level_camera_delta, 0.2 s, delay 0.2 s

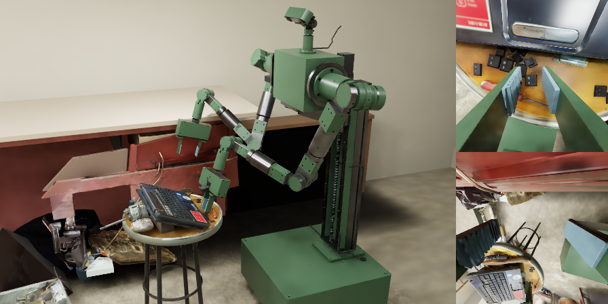R -192 781 2140, -26 96 -10, 89 28 36, 86. L -90 886 1760, -30 94 -18, -52 0 85, 28. Camera 909, 0 34 94, 100 0 0

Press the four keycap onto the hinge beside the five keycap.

R500500500500500500500 L504510501500500499498
